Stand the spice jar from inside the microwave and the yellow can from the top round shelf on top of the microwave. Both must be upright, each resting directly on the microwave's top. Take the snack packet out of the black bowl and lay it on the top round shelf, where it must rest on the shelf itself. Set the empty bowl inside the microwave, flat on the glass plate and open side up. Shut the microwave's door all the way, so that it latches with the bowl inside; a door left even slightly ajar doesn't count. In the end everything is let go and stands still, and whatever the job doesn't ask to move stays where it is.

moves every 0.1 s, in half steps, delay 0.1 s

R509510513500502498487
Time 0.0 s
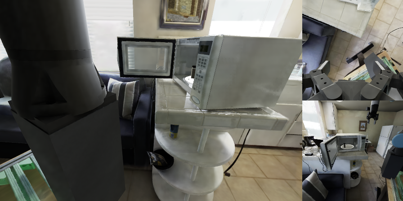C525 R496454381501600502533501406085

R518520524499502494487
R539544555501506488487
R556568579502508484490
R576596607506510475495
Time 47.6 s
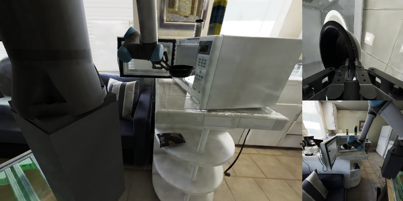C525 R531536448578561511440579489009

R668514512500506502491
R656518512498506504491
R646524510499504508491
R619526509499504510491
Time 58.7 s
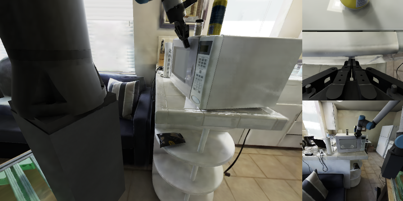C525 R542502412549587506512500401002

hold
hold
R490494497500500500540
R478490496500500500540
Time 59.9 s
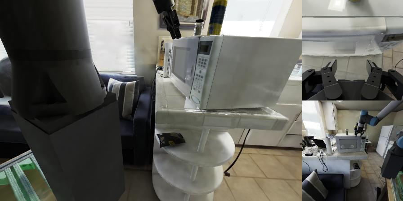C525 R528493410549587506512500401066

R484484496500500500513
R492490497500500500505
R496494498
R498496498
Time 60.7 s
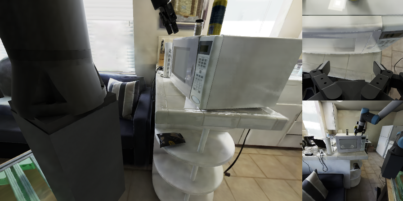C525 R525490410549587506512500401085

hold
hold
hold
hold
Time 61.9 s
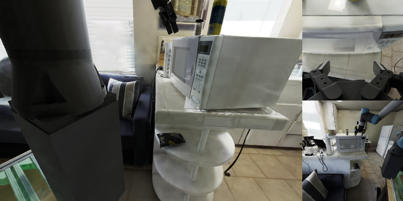C525 R525490410549587506512500401085

done
